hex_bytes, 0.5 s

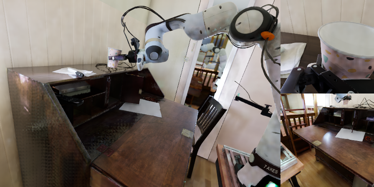R -167 98 877, -97 21 13, 14 0 99, 78. Camera 434, 5 33 94, 99 -16 0

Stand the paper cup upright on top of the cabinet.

79F85A9908008008001DC
